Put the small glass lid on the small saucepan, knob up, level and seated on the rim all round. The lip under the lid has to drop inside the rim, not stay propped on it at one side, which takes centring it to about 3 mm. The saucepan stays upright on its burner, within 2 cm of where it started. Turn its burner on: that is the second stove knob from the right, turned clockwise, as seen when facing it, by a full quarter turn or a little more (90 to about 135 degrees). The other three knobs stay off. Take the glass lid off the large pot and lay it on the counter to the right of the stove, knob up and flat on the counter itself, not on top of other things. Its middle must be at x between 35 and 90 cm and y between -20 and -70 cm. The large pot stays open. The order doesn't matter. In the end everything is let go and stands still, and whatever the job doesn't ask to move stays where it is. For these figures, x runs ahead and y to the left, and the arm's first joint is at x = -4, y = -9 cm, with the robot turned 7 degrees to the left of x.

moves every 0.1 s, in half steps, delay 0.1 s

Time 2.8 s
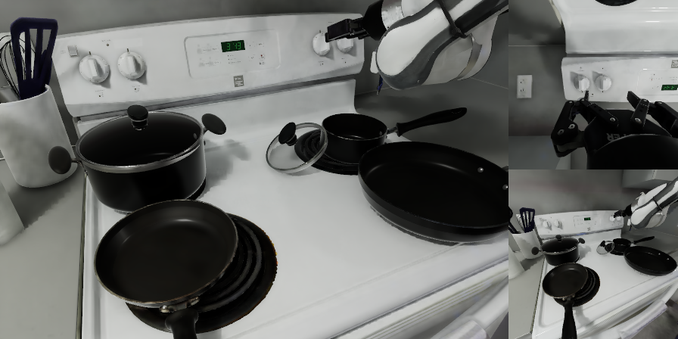C532 R549539454462539584408499460089e617477316

hold
hold
hold
hold
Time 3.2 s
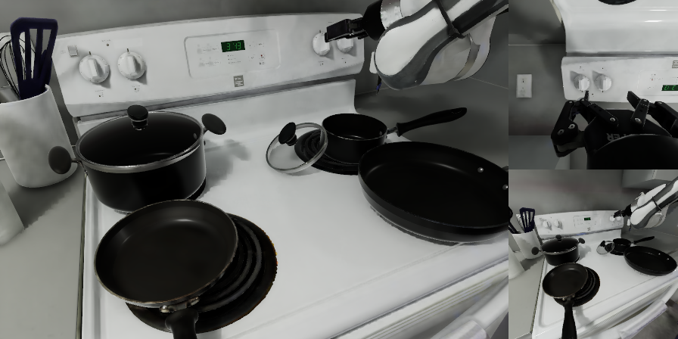C532 R549539455463538584408499460089e616477316

R496508510503500501460
R490514523505500502460
R483518537508500503460
R480522547510500504468
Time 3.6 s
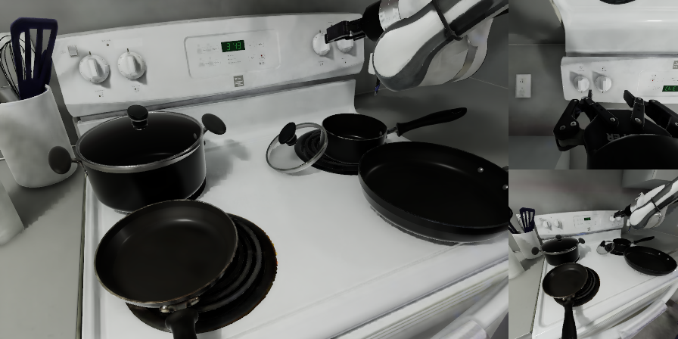C532 R548540456463538585408500460072e615478317

R483516539509500505478
R483514537507498506486
R482510535505498507500
R485504528503498507500
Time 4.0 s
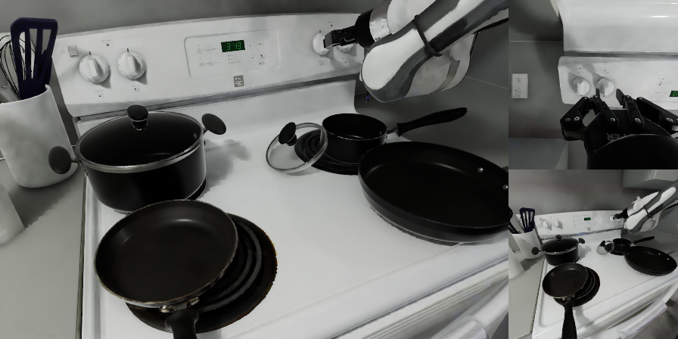C532 R546544461463535586408502460044e612483321

R486504525503498507500
R485504521503498507500
R487504520502498506500
R487504520500498506500
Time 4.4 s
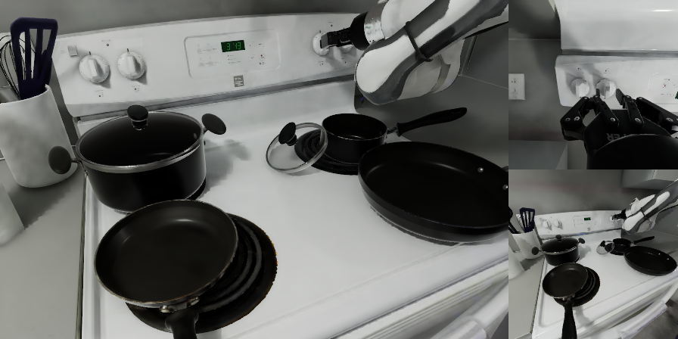C532 R545544464463534587408501460044e611486324

R487504520
R487506522
R490506517
R492506512
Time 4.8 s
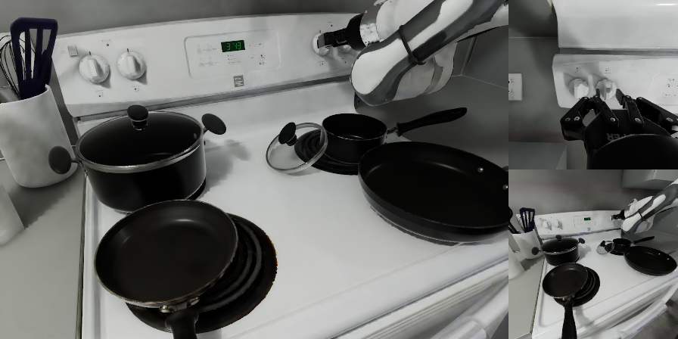C532 R544545467463532587408501460044e610488326

R494504507
R495502504
R497502503
hold
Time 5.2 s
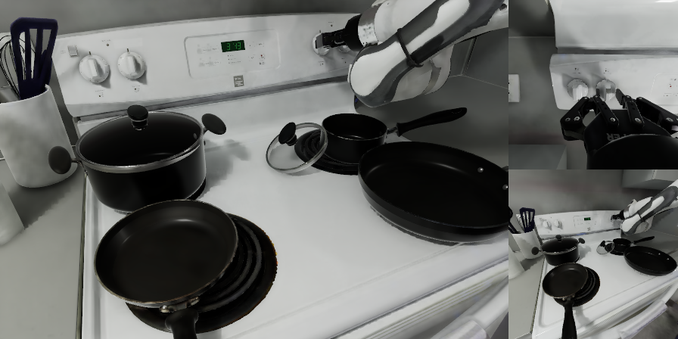C532 R543545468462532587408500460044e610489327

hold
hold
hold
hold
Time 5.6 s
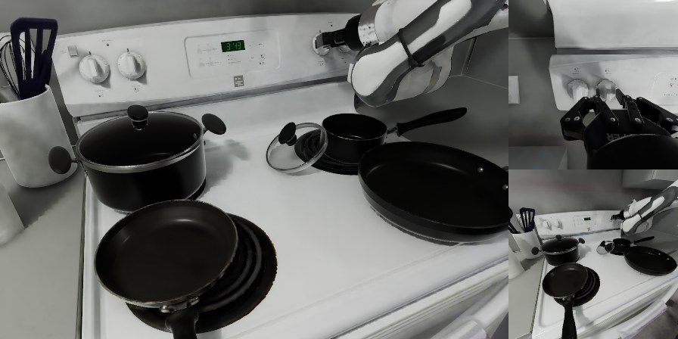C532 R543545468461532586409499459044e611490328

hold
hold
R502500499502500499460
R502500499502500499460
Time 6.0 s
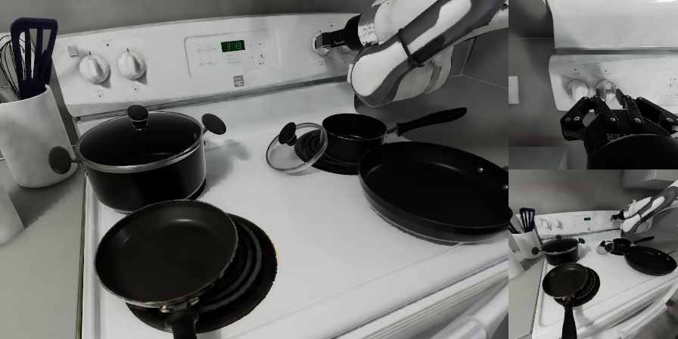C532 R543546468461532586409499459042e610490328

R502500499502500499460
R502500499502500499469
R502500499502500499478
R499500498500500500485
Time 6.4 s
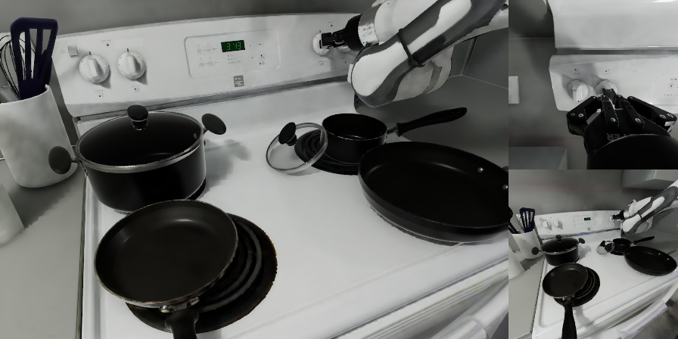C532 R543546468461532586409499459015e611490328

R499500498500500500485
R499500498500500500485
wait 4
R499500498484514536490
R499500498469528573490
R499500498455538602490
R501500497449542615490
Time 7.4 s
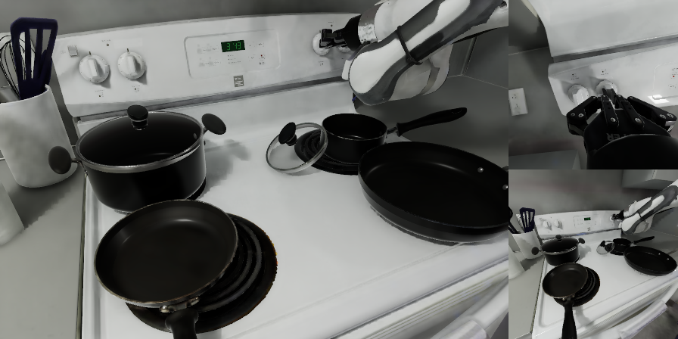C532 R543546468461532587408477468015e611490329

R502500499445544621490
R502500499444546624490
R502500499442548625490
R502500499445548626490
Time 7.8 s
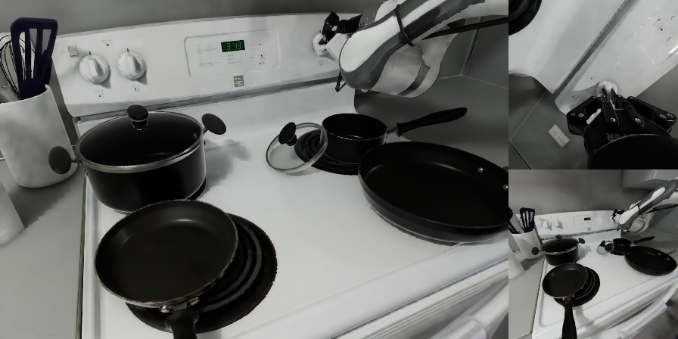C532 R543545468461532586436423500015e616490332

R502500499445548626490
R502500499445550626490
R502502499461536591490e512508513
R502502499477524555490
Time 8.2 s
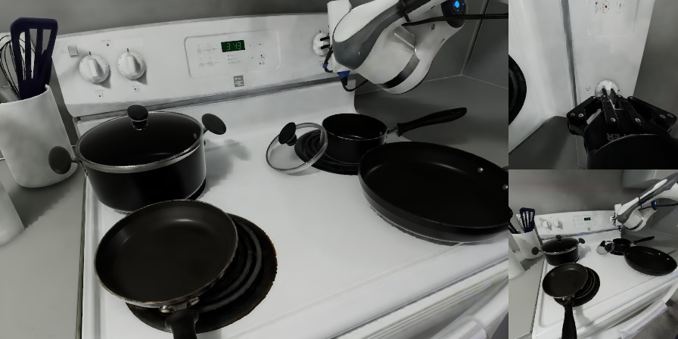C532 R543545468461533586494406533015e620491335

R502502499490514528490
R502502499495508515490
R502502499497506508490
R502502499498506505490
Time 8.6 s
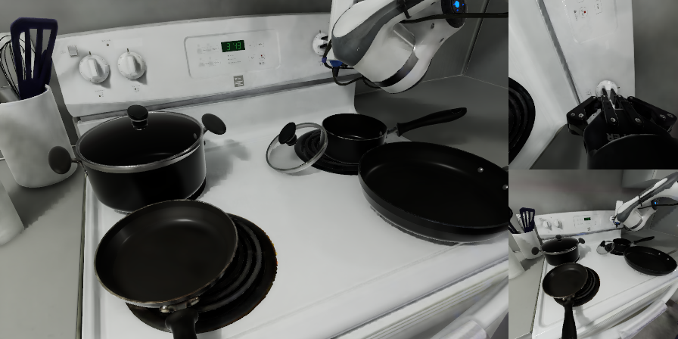C532 R543545468461533586510409540015e620491335

hold
hold
hold
hold
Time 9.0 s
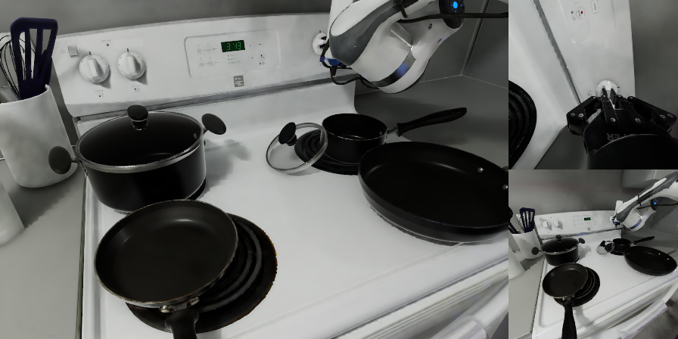C532 R543545468462533586513409540015e619491335

hold
hold
hold
R502502499500498500517
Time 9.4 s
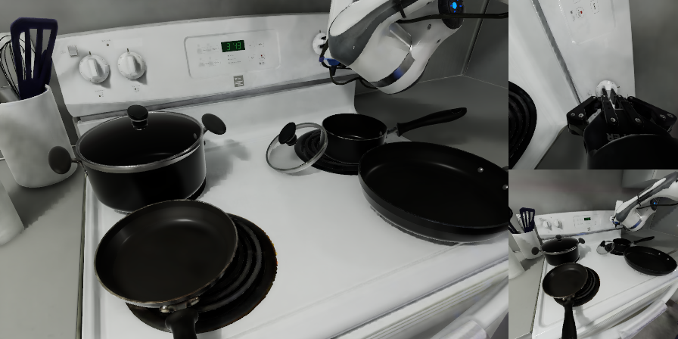C532 R543545468462532587514409540015e619491335

R502502499500498500517
R502502499500498500516
R502500499502498499508
hold
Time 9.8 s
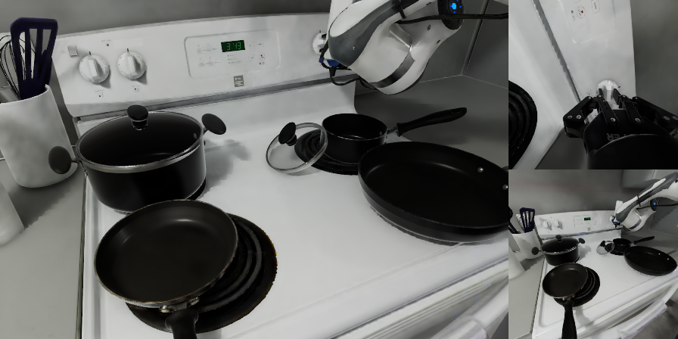C532 R543546468462533587514409540031e619491335

hold
R504500500
hold
hold
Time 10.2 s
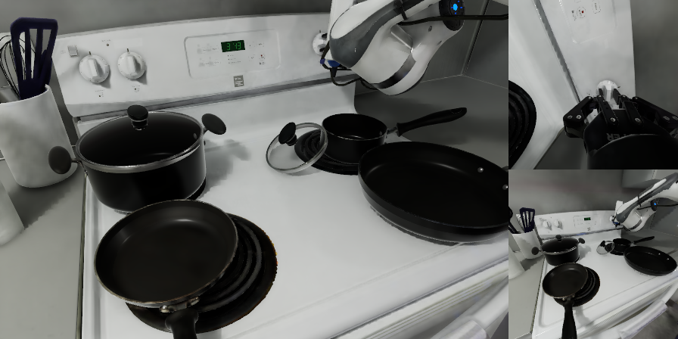C532 R543546468461532587513409539031e620491335

hold
hold
R506492483495500498540
R514484466490500496540
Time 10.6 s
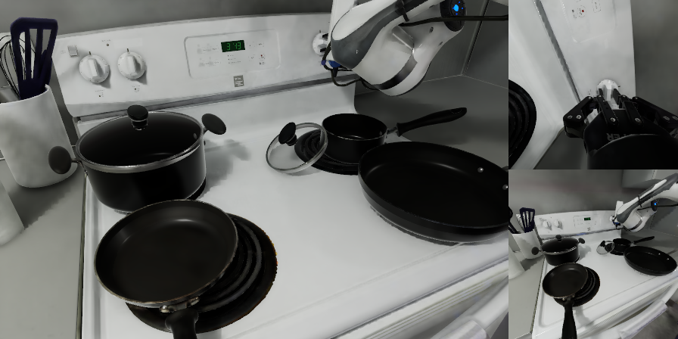C532 R543546468461532586513409539032e620491335

R519480445485496489540
R518476428483492483540
R503486421488476466537
R489498420496462452529
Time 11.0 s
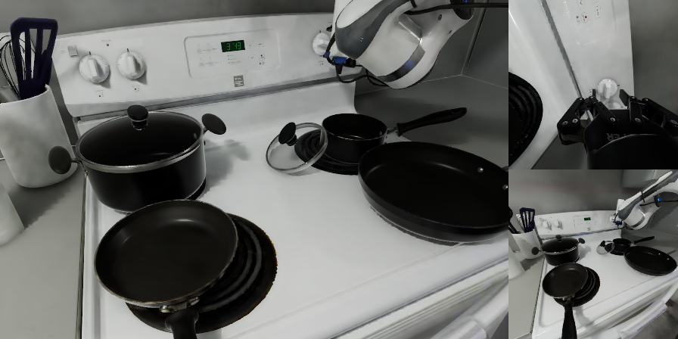C532 R544544463461537584509410543064e621486331

R482514423499452444520
R480524428503446438511
R481526432505444438500
R482524434505444438500
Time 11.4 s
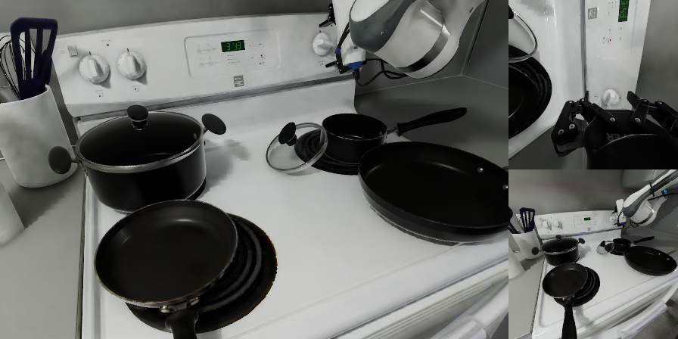C532 R538546453453547575477412541089e623479325

R481520437505444438500
R478516435507442437500
R476514436508442439500
R474514435508442439500
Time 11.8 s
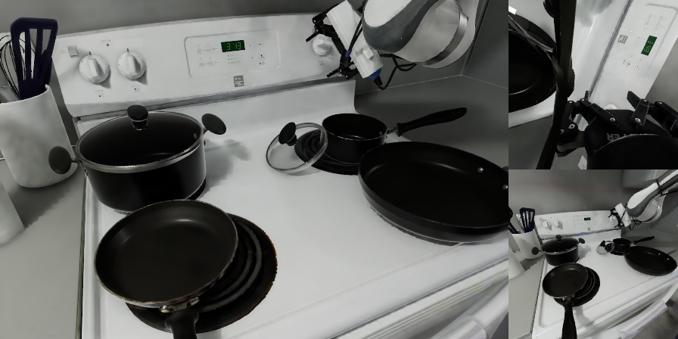C532 R533550445449559562442423526089e625476321

R475514437510442438500
R474512440510442440500
R471510445510442440500
R470506447510442440500
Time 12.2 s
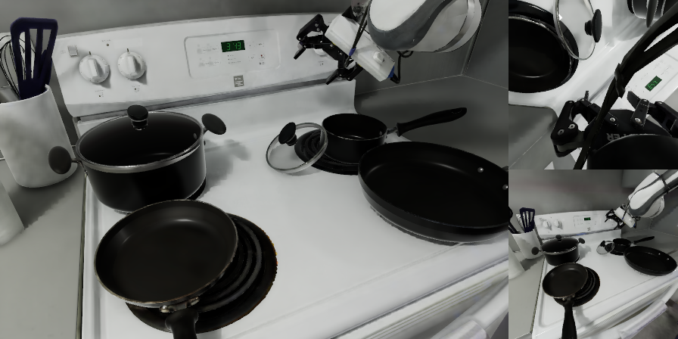C532 R528555435452572551418443503089e624474317

R468504453510442440500
R466504453509442442500
R467504455509442442500
R466506458509442442500
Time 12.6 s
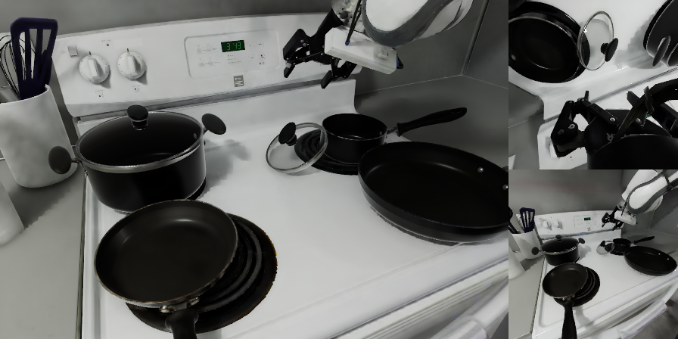C532 R524559425462583541408470476089e622474316

R467510460511442442500
R464514463511440442500
R466518464509440442500
R467522466509440442500
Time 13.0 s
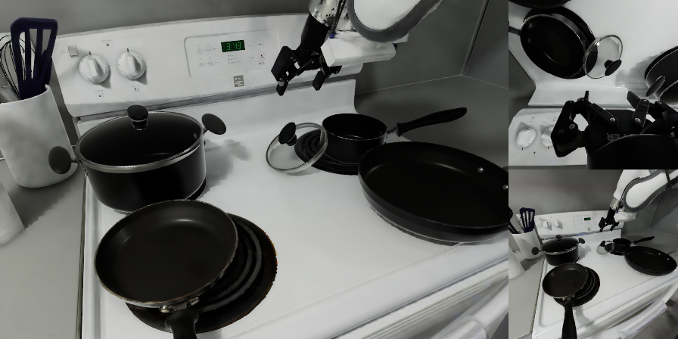C532 R520562417476590537414498449089e619475315

R471526466509440442500
R476528467508440441500
R478530466507442443500
R480528467506444446500
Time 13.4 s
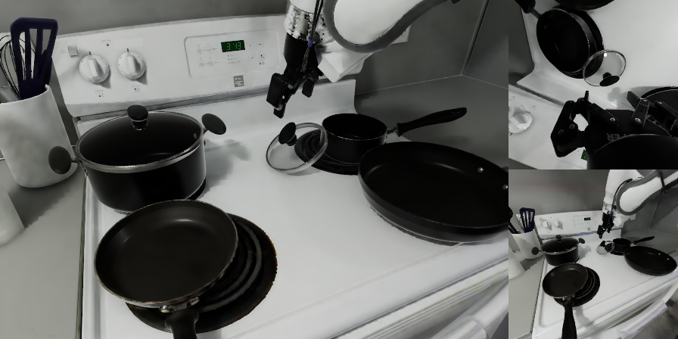C532 R518567409493593536435523428089e614477315

R484516481504460462500
R487502494502474478500
R490492506502486488500
R493486509501492493500
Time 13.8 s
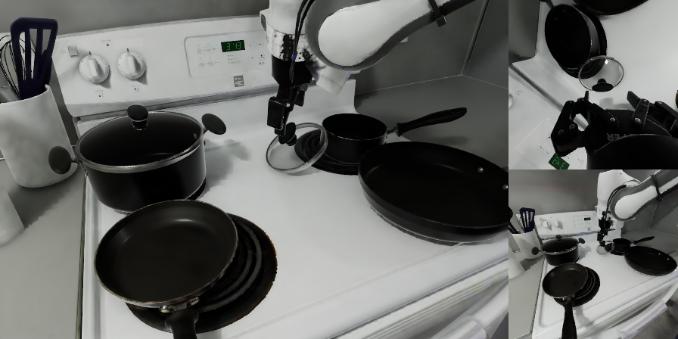C532 R516572405503592538454535418089e610480315

R492486507500494494500
R491488506500494494500
R491490504
R492496501
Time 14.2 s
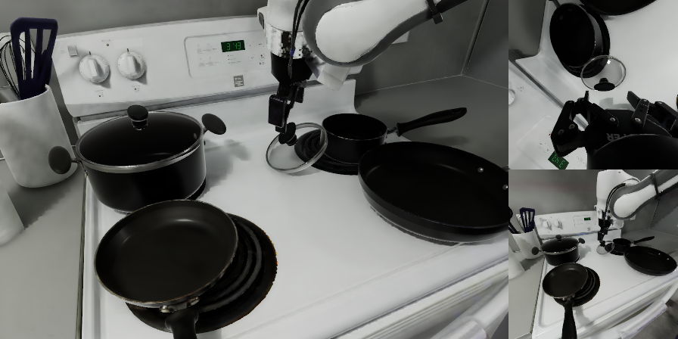C532 R516570406504592539457537418089e610480315

R494500500
hold
hold
hold
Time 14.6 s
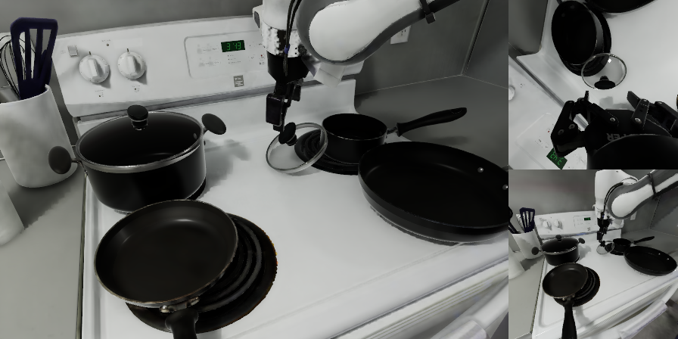C532 R515570406505592539458537417089e608481315

R501500497
R500500496
R500500496
R501500497
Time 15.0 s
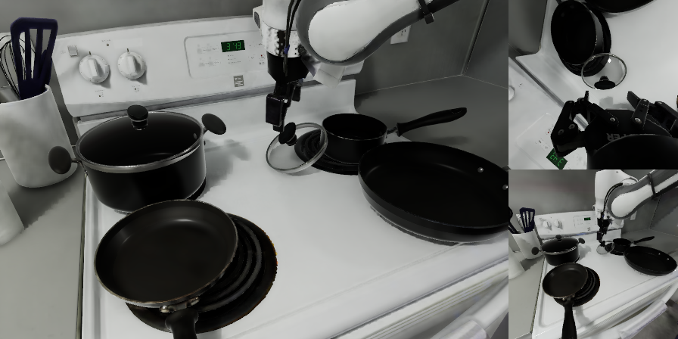C532 R515570406505592539458537417089e608481315

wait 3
R504512505
R506526510498498501500
R507542517
R506552521498496501500
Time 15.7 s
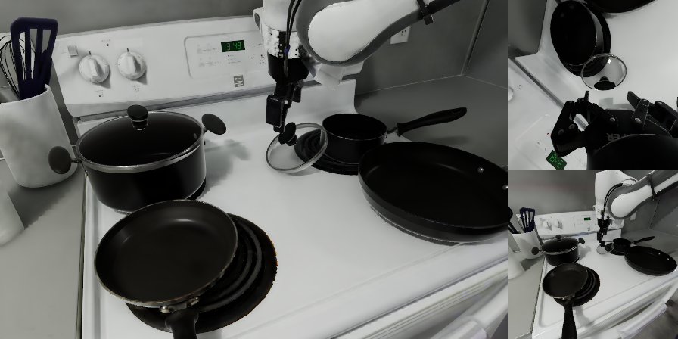C532 R516571407505592538458537417089e608481316

R501544519
R499540518
R497534519
R495522515
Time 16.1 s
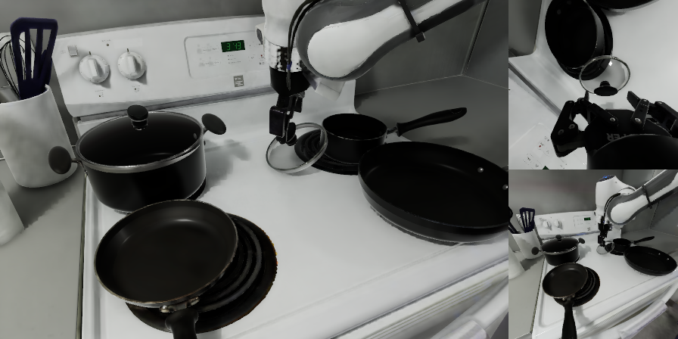C532 R517578409506593537459536416089e607484318

R495522515
R496520517
R496520517
R494522517
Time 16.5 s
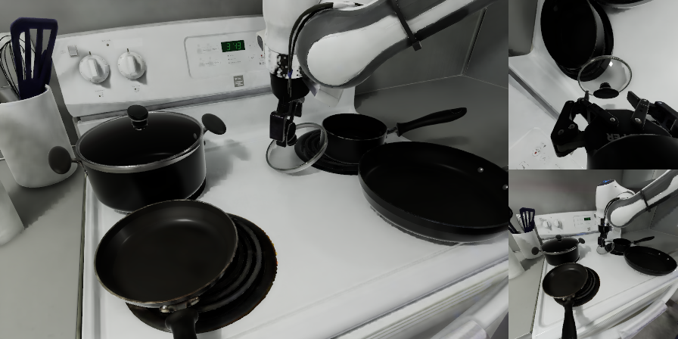C532 R517580409506593536459535416089e607485319

R495522519
R495522519
R494520517
R493514516
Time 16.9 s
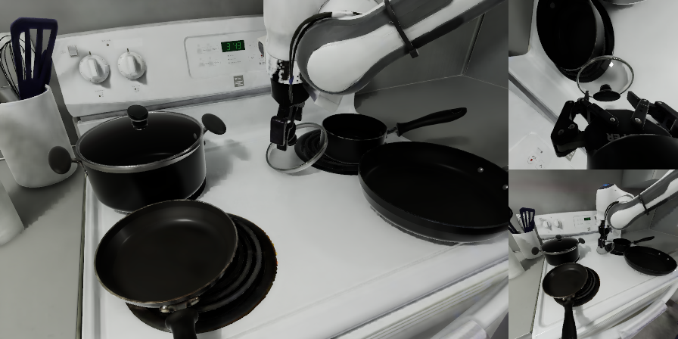C532 R517583410506593536459535416089e606486319

R493508516
R493504514
R493502514
R493502514
R493502514
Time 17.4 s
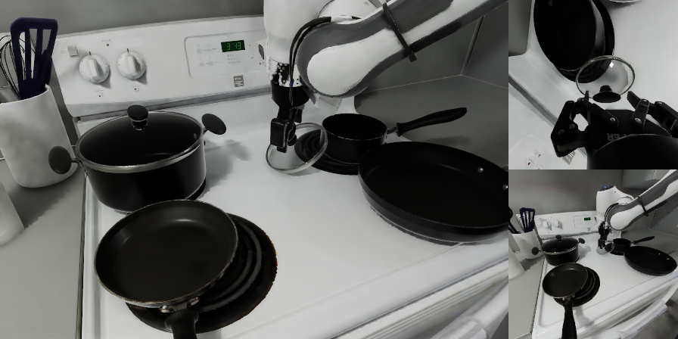C532 R517584411505593536459535416089e606486320

R494502513
R497502508
R497502503
hold
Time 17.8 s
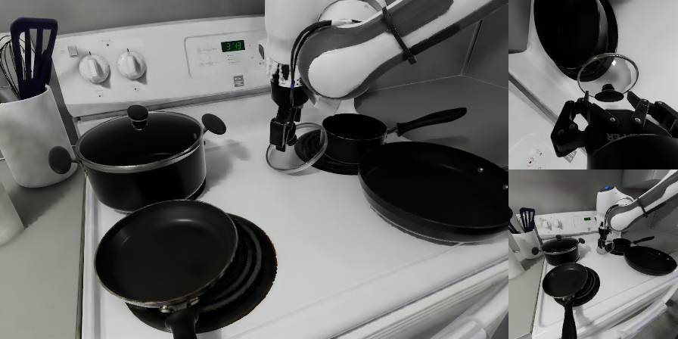C532 R517585412504593538459536416089e606487320

hold
hold
hold
hold
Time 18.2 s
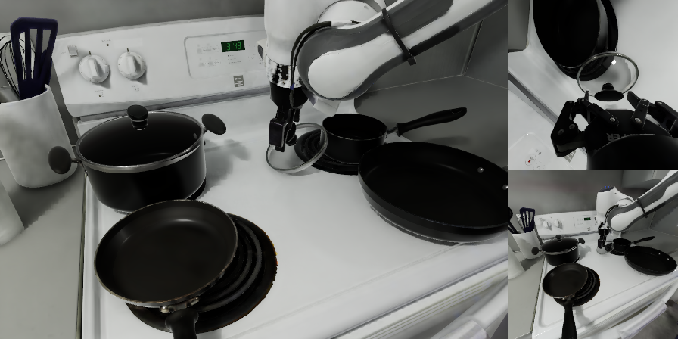C532 R516585412504593538460536416089e606487321

hold
R502500499499500498460
R502500499499500498460
R502500499499500498460
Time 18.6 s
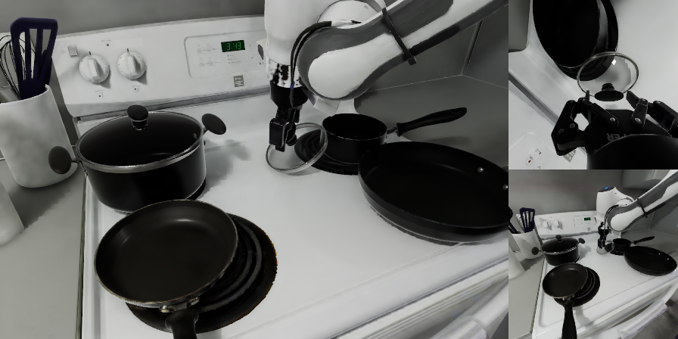C532 R516585412504593538460536416081e606487321

R502500499499500498460
R502500499499500498460
R502500499499500498460
R502500499499500498460
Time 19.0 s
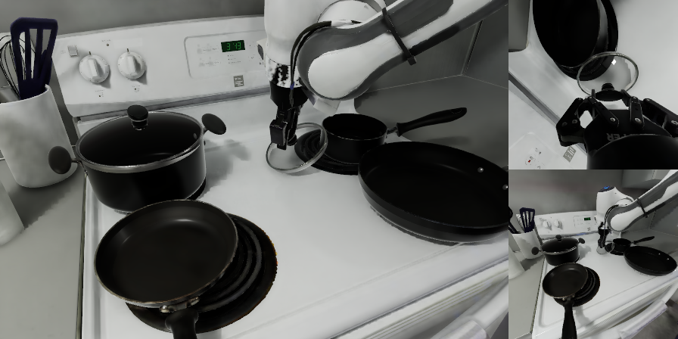C532 R516585412504593538460536416064e606487321

R502500499500500500460
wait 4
R499482498
R497462499
R497440497
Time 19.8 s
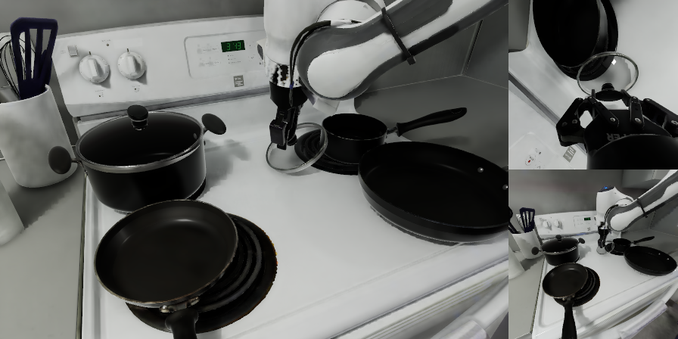C532 R516584412504593537460536416064e606487321

R497420497
R519414499495500509490
R541414501491500515490
R571422506484500524490
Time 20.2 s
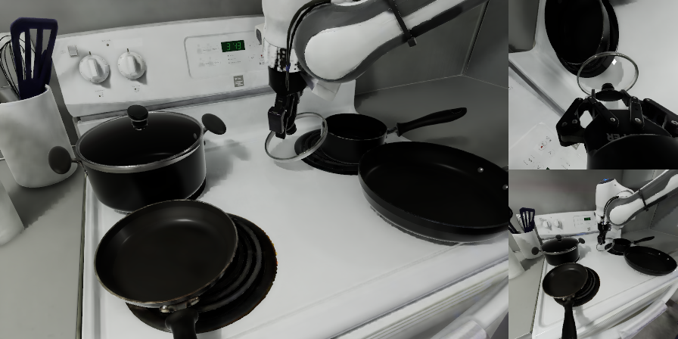C532 R516577413503593537458535416064e608485320

R595432505481500529490
R605440503481500533490
R608444500482502535490
R601454494484502535490
